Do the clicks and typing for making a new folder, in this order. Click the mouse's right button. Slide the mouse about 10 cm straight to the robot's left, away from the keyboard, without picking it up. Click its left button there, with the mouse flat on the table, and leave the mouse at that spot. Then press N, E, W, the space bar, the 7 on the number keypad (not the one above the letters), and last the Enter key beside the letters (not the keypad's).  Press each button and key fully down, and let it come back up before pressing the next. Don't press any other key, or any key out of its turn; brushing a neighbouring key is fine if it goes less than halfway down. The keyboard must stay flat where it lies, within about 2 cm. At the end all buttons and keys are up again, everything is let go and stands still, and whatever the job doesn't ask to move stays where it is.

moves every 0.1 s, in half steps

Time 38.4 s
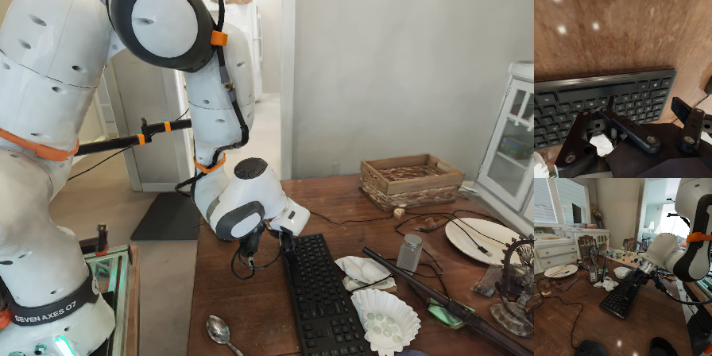C528 R518643419530590533483471594085e465495366

R488518492499492497500
R492510495499492497500
R495502497499492497500
R498496499499494497500
R500492500499494497500
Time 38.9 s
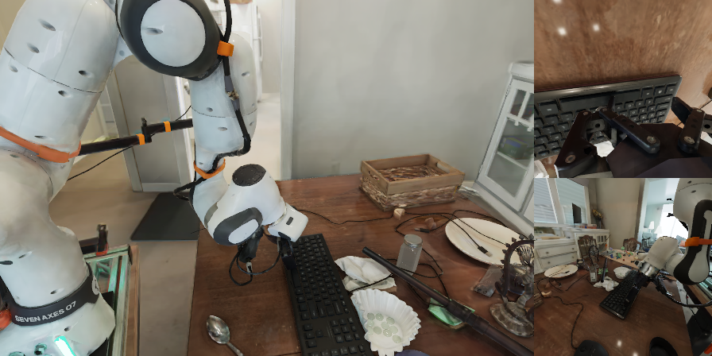C528 R517646418529590533483471594085e466497366

R500492500499494497500
R498496499499494497500
R498500499499494497500
R498504499
R498506499
R498508499
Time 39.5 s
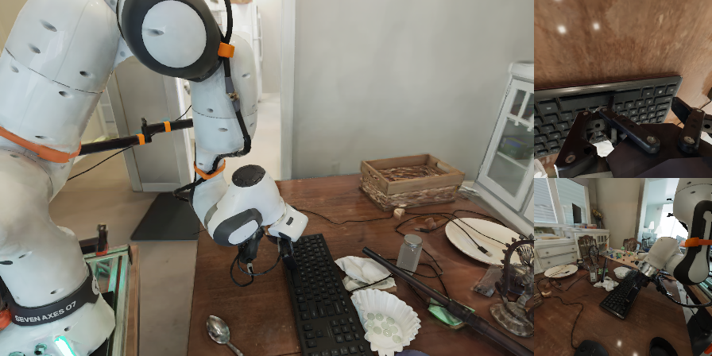C528 R517646418530589534482471594085e467497366

R498508499
R498510499
R498510499
R497508501
R497508501
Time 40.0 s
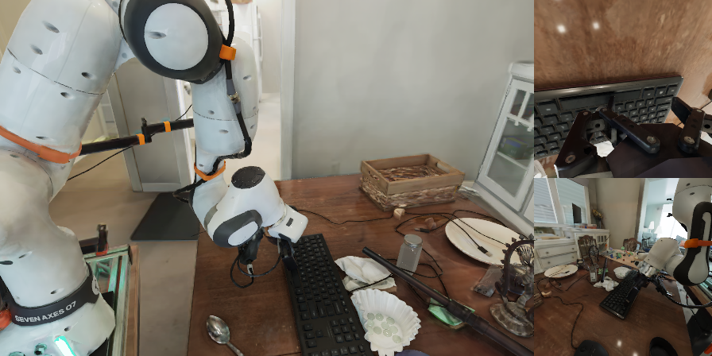C528 R517647418530589534481471594085e467498366

R497508501
R497508501
R497508501
R497508501
R498508499
R498508499
R499470497
R499430494
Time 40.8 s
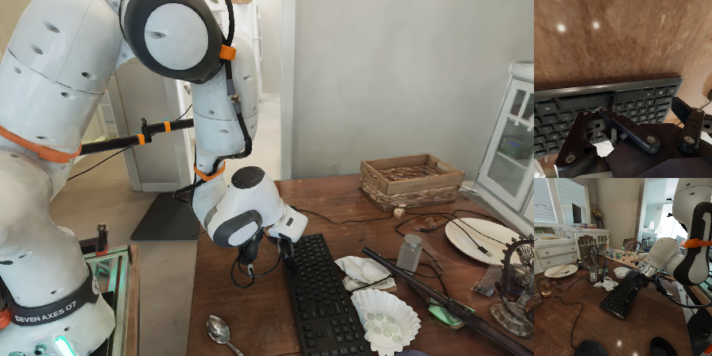C528 R517647418530589534481471594085e467498366

R509426468
R514428435
R510444416497502505500
R507462402497504505500
R505474401498504506500
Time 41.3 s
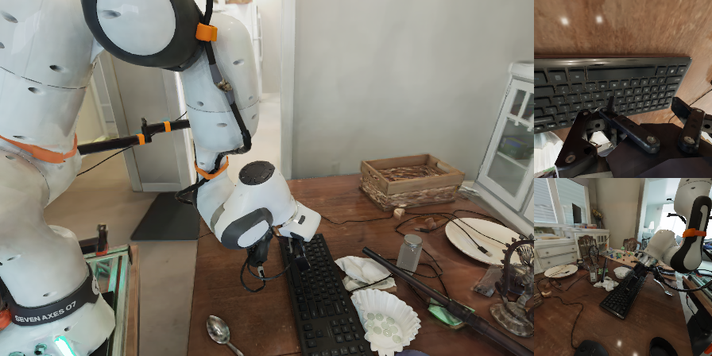C528 R524639408531588535479471593085e464492355

R501480415498502506500
R503482414498502506500
R506482413
R506484421
R511484417
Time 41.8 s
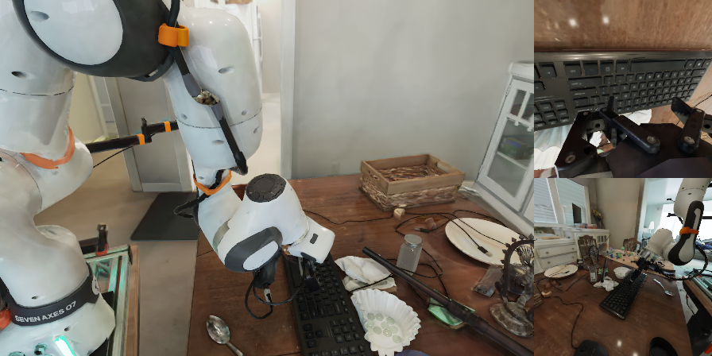C528 R527638392531589534480471593085e464492340

R515488414
R518490421
R524492420
R526494419
R525496425
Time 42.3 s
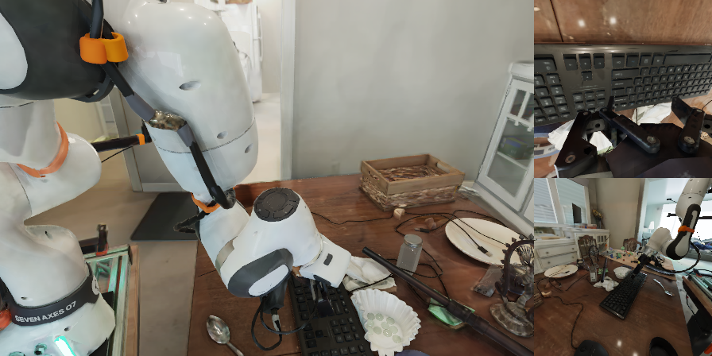C528 R531637375531589533481471594085e460493324

R527500422
R526504426
R526506431
R519504453
R515512467
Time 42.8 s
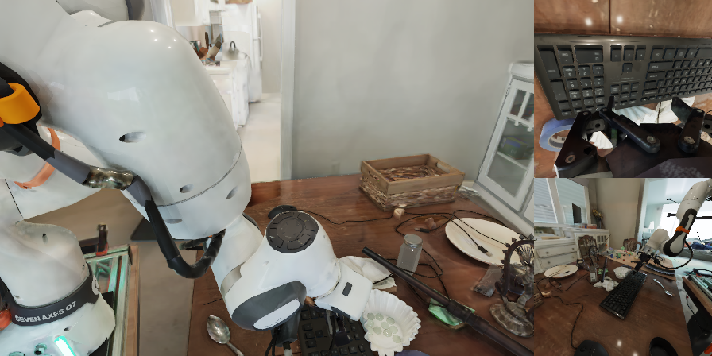C528 R536638362531589533482471594085e456497311

R511516476
R507514485
R505518489
R501520491
R498520492
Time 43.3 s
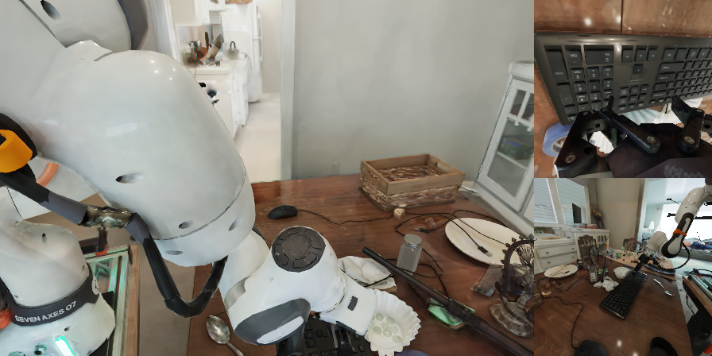C528 R537641359530589535481470594085e458501307

R499514494
R501506498
hold
R504494498
R504494498
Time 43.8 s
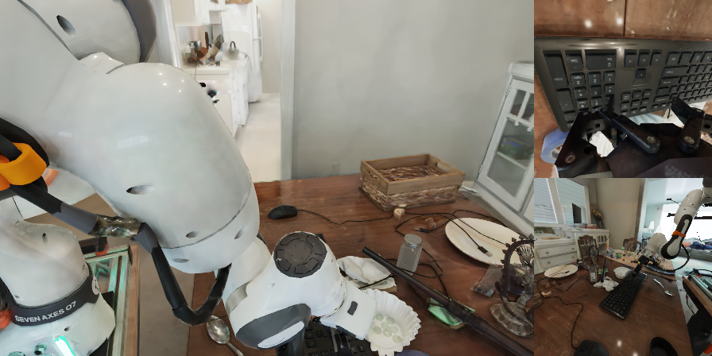C528 R537644359529589535481470593085e459502307

R502496497
R501500496
R499504497
R499506497
R501506498
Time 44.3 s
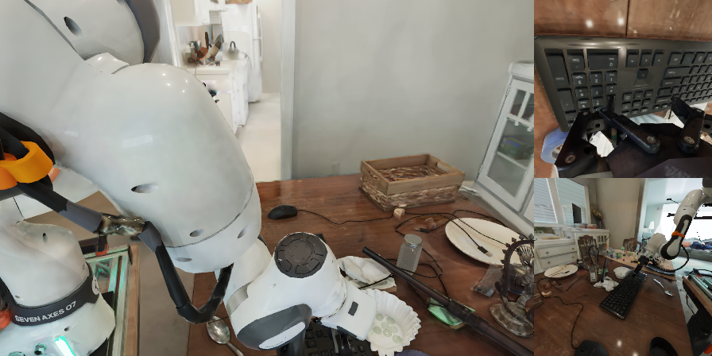C528 R537645359529589534481471594085e460503308

R501506498
R501506498
R500510500
R498510499
R498510499
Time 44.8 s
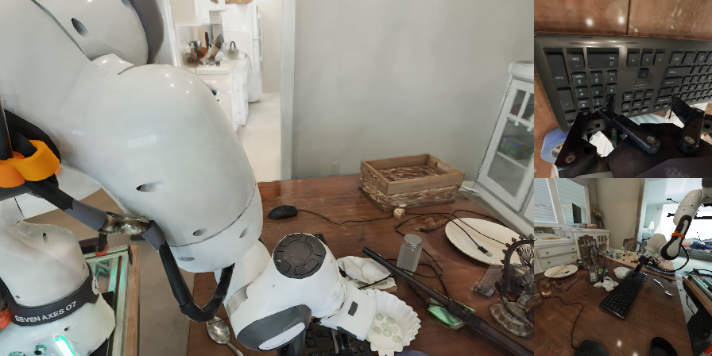C528 R538645359530589534480471594085e460503308

R498510499
R497510498
R497510498
R497510498
R497510498
R497510498
R497476501
R496442502
R488438530
R472444551
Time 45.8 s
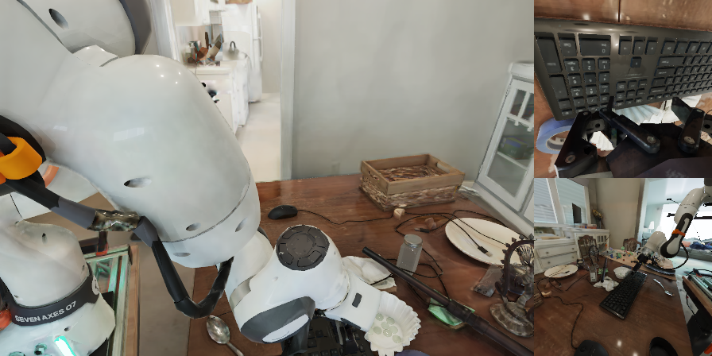C528 R539640361531588536479470593085e459501308

R453460572495500504500
R455472562496502507500
R457480565495504504500
R461488560495508504500
R460494562495508504500
